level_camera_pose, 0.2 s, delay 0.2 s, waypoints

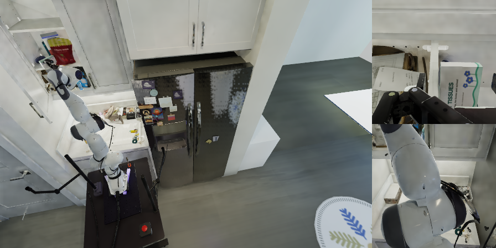R -1111 690 1288, -92 3 38, -3 -100 1, 84. Camera 1503, 0 72 69, 100 0 0
R222673572408503538497400501084

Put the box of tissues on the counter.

R211671578408500539501400500084
